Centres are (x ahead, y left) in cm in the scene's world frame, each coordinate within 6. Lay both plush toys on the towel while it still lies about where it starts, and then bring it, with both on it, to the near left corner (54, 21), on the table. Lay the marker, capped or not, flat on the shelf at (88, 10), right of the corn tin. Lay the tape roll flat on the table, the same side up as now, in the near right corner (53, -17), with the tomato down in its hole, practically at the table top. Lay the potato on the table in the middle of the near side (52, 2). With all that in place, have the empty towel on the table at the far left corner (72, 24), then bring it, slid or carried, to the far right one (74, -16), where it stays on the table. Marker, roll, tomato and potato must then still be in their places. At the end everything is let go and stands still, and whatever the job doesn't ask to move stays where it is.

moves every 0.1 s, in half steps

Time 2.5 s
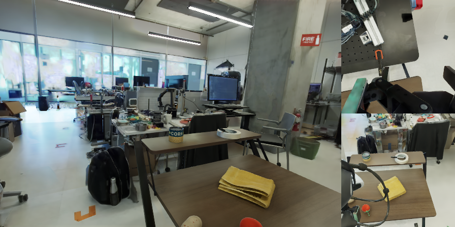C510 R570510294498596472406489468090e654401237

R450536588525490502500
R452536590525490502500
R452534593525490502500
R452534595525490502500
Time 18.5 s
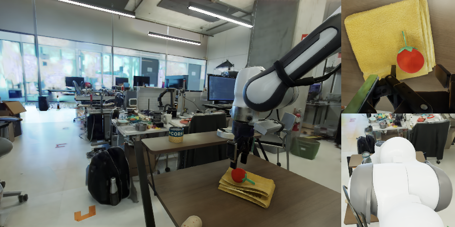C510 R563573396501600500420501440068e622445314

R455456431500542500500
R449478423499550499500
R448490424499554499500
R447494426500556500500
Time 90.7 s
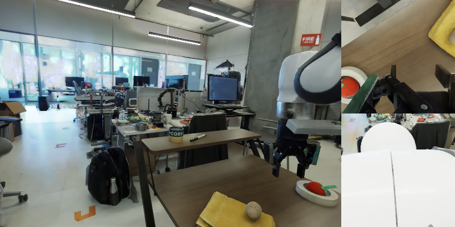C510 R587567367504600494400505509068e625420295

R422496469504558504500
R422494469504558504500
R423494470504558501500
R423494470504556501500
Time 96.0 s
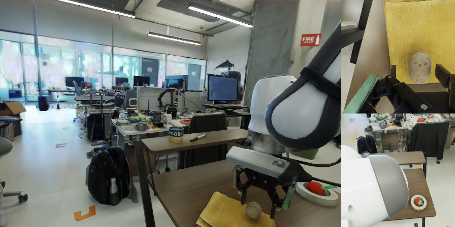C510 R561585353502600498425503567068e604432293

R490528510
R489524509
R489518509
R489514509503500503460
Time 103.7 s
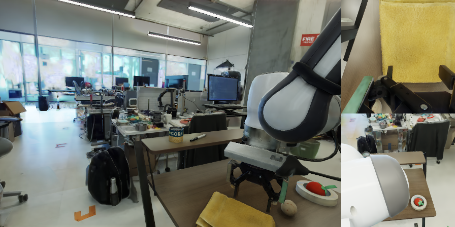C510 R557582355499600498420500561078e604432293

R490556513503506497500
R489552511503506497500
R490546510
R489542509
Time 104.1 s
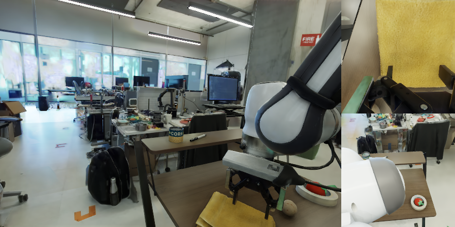C510 R558588356500600498420501561078e602436295

R489538509
R489538506
R489538506
R489538506
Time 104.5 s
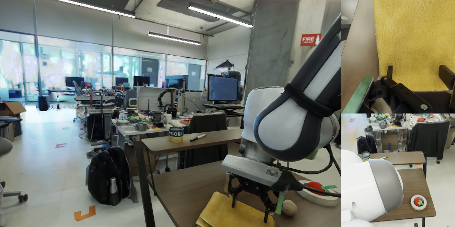C510 R558591356500600498420501561078e601438296

R489534506
R490528507
R492524506
R492522506
R492522506
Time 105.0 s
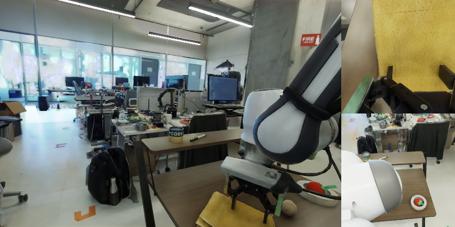C510 R557592356500600498421501561078e601439296

R492522506
R493522504
R494520503
R496518501
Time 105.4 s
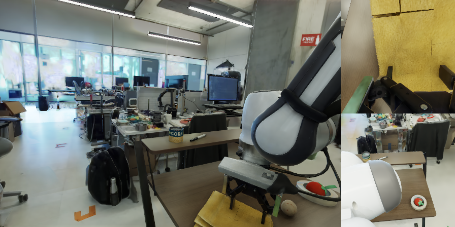C510 R556593357500600499422501563078e600440296

R499516501
R500516500
R500514500
R500514500
R500514500
R500514500
R500514500
R500514500
R500514500
R501514499
R501514499
R497510503
R494506509
R483504526
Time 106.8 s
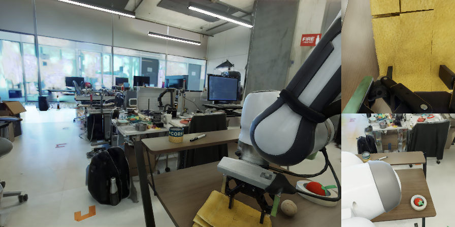C510 R556593358500600499422500563078e600441297

R477502541
R465504561
R461504574
R467506568
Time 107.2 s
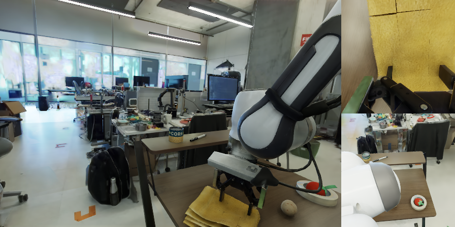C510 R550592365498600500423498563078e599445299

R466506573
R461506577497498494500
R461506580497496494500
R462506583497496494500
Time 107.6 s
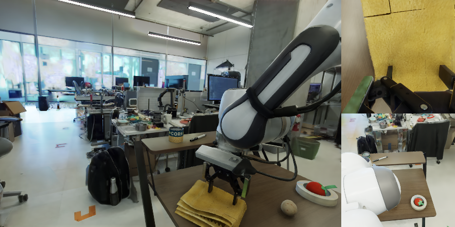C510 R543593375497600499423498564078e598452302

R466506578498496493500
R470506571498496493500
R478506557498496493500
R482506547500496492500
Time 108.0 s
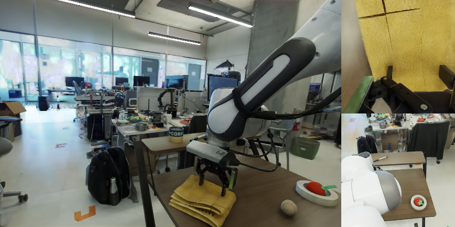C510 R538593384496600499423498563078e597461305

R488506538500496492500
R492504534500496492500
R495504528500498492500
R499504527500498492500
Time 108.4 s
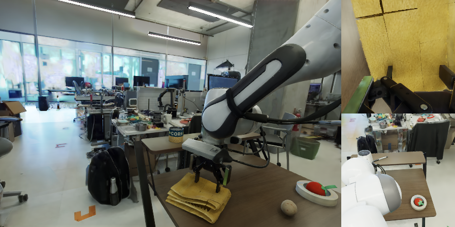C510 R535593389496600498422498563078e597466307

R502504521500498492500
R503504520500498492500
R503504520500498492500
R506504517500498492500
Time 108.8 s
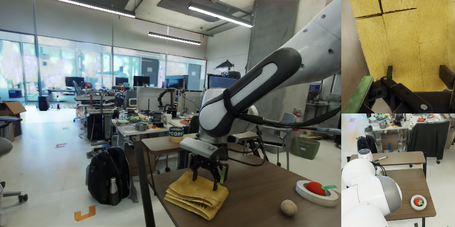C510 R533593391496600498423498563078e597469308

R507504513501498490500
R510504507501498490500
R513502504501498490500
R513502501500498492500
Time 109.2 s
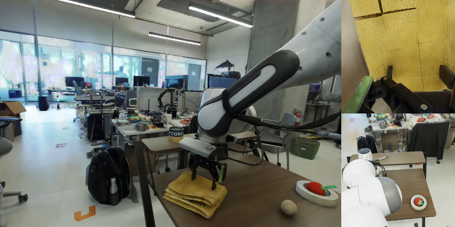C510 R533593392496600499423498563078e597471308

R514502500500496492500
R514502500500498492500
R513502498501498493500
R510502498
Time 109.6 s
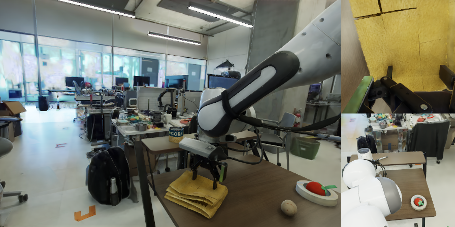C510 R534593393499600499422500563078e597471308

R506502497
R504502496
R501502496
R501502496
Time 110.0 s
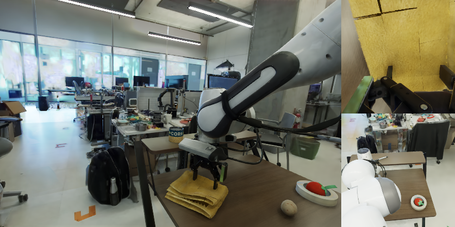C510 R534593393500600500422500562078e597471308

R501502496
R501500496
R501500496
R501500496
R501500496
R501500496
R501500496
R508502500
R516502504
R537500514
R558500526
R581498537
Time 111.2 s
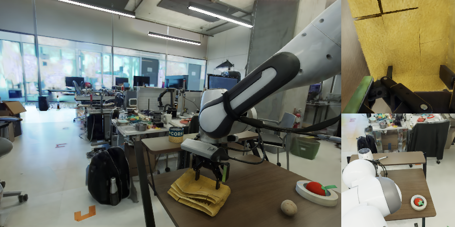C510 R538594394501600499423501563078e598471308

R595498545
R591496547
R590494548500496506500
R585494547502494507500
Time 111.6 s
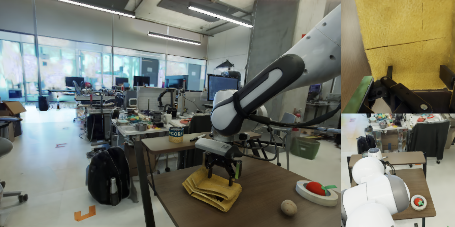C510 R552594400503600498423504564078e602469312

R584494548502494507500
R560492536502494507500
R558492537502494507500
R561492540503494508500
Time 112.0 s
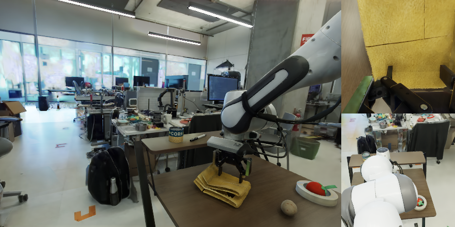C510 R563594405503600497423504564078e607468315

R573492546503494508500
R557492539504496507500
R563492542504496507500
R564492543504496507500
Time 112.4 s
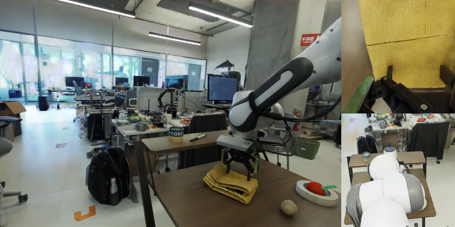C510 R573594410503600497423504564078e611468317

R574492547504494507500
R559492540504494507500
R563492544503496508500
R566492547503496508500
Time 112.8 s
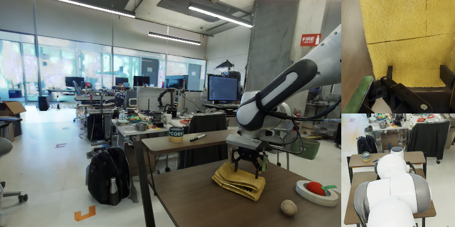C510 R584594415503600497423505564078e615468320

R573492551503496508500
R554492545504494507500
R559494549504494507500
R559494552504494507500
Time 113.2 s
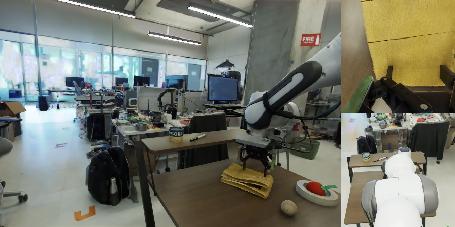C510 R594594419503600497423505564078e620468322

R569494558504494507500
R553494552504496507500
R556494554503496508500
R553496554503494508500
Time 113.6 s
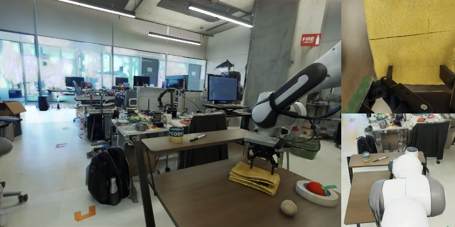C510 R605594424503600497423504564078e624469324

R550496554503494508500
R542496552503494508500
R533496549504494507500
R525494544504494507500
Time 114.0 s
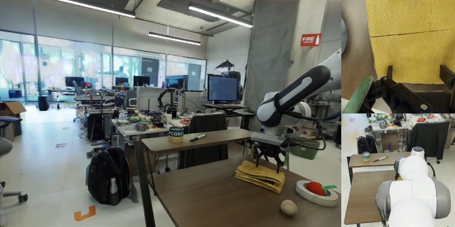C510 R613594428503600497423504564078e628471325

R519494541504494507500
R516494538504494507500
R515494537504496507500
R512494534504496507500
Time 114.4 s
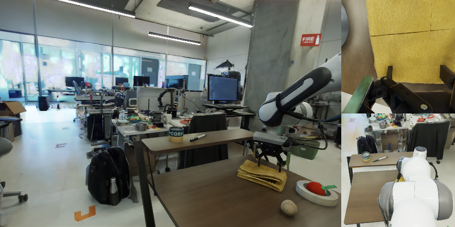C510 R616594429503600497423504564078e630473326

R512494534504494507500
R512494534504494507500
R512494534504494507500
R509494531504494507500
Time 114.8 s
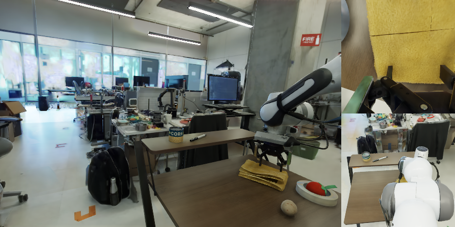C510 R618594431503600497423504564078e631474326

R503494528504496507500
R499494527504496507500
R496494524504496507500
R496494524504494507500
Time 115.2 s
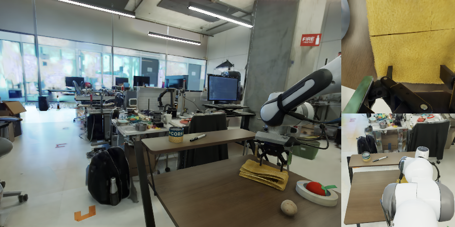C510 R619594431503600497423504564078e632475327

R496492524504496507500
R496494521504496507500
R493494516503498506500
R493496510
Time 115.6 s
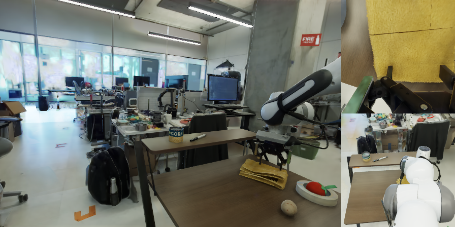C510 R619594434501600499422502563078e632476327

R492496503
R492496500
R494498497
R494498497
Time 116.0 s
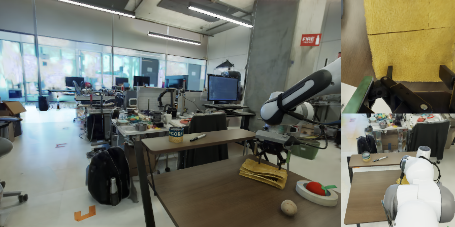C510 R619594435500600499422501562078e633477327

R496498496
R497498497
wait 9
R501488499
R501476499
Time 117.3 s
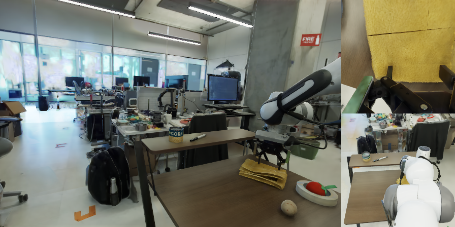C510 R618594434500600499422501562078e633476327

R501446496
R500418494
R498386476
R497364455
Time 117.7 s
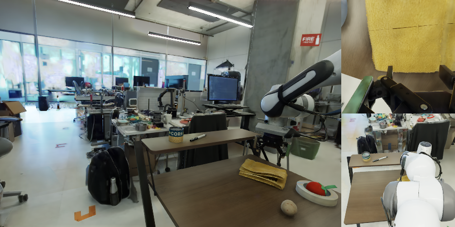C510 R618584436499600500422499563078e632470326

R493358427497500500505
R492360403497498497505
R493364384497498497506
R495370376
